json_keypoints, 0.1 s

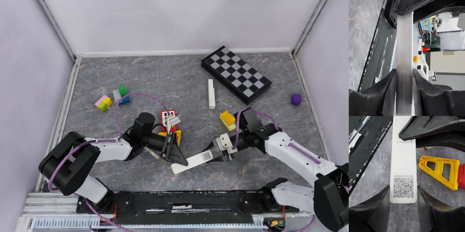R 140 -76 131, -25 90 -36, 90 35 24, 36. L 121 4 128, -25 -95 -21, -29 -13 95, 21. Camera -164 13 955, 49 3 -87, 0 -100 -3
{"right": {"points": [170.0, -184.1, 174.8, 114.7, -86.3, 124.3, 165.1, -66.7, 137.9]}, "left": {"points": [150.9, 117.3, 153.3, 115.4, 1.0, 147.8, 127.3, 6.3, 109.2]}}

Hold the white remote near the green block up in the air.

{"right": {"points": [175.0, -199.6, 169.3, 141.6, -99.4, 110.5, 168.9, -91.1, 116.3]}, "left": {"points": [137.0, 133.8, 148.1, 91.4, 21.5, 143.7, 100.2, 24.8, 109.9]}}
